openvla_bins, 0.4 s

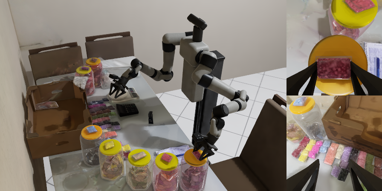R -190 -2 1917, -55 82 -15, -67 -33 67, 54. L 277 300 1525, -55 80 26, -39 -52 76, 56. Camera 1342, 0 -83 -56

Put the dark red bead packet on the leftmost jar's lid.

128 128 128 128 128 128 154 128 129 129 128 127 129 146
